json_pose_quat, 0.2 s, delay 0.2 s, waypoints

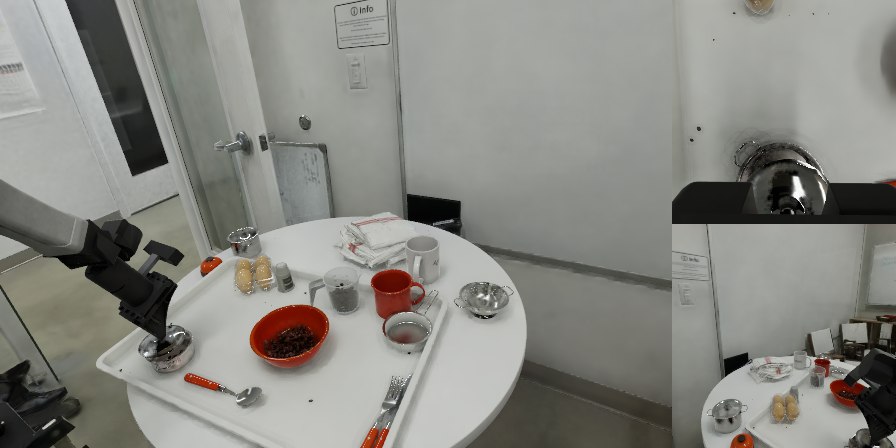R 350 182 90, 42 -2 -91, -5 -100 0, 12. Camera 72 -517 592, 72 54 -44, 54 -83 -14
{"arm": {"position": [0.350, 0.182, 0.090], "rotation": [0.005, 0.976, -0.024, 0.217], "gripper": 0.012}}

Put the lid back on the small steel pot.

{"arm": {"position": [0.361, 0.189, 0.069], "rotation": [0.005, 0.977, -0.024, 0.213], "gripper": 0.000}}
